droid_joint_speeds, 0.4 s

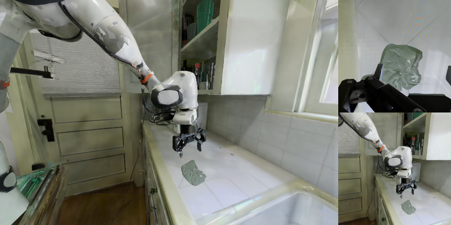R joints 2 24 -18 -117 13 147 78, 607 -170 82, 14 -3 -99, 96 -23 14, 89. Camera 289 -475 353, 54 82 -19, 83 -55 1

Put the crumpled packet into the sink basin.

[-0.04, 0.14, 0.04, -0.01, 0.09, 0.14, -0.07, 0.00]
